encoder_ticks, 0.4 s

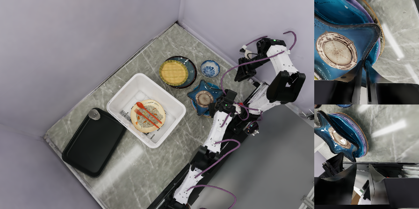R joints -53 90 70 -80 -31 -18, 182 -420 141, 33 44 -84, -51 -66 -54, 26. L joints -73 141 131 -64 2 58, 175 -196 74, 5 -30 -95, -74 63 -23, 8. Camera 188 232 1119, 21 -22 -95, -72 -69 0
1446,3077,2840,1140,1696,1842,26,1219,3647,3541,1323,2071,2704,8

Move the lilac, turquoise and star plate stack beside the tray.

1385,3038,2757,1150,1707,1774,26,1216,3641,3617,1257,2068,2696,0
